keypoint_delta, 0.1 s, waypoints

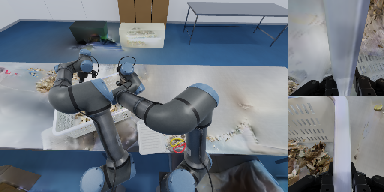R -155 709 722, -20 87 45, 93 3 37, 25. L -520 746 720, -35 90 -27, 33 -16 -93, 25. Camera 923, 1 76 65, 100 -1 0

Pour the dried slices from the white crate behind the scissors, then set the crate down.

R502493502522500511476498493 L501499499493504524509496478
